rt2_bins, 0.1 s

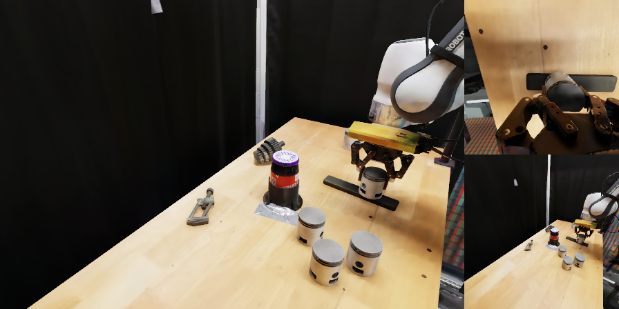R 484 -86 53, -1 1 -100, 100 -7 -1, 58. Camera 412 612 475, 53 -69 -48, -80 -60 -3

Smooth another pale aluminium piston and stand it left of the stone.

0 126 128 127 128 128 129 204
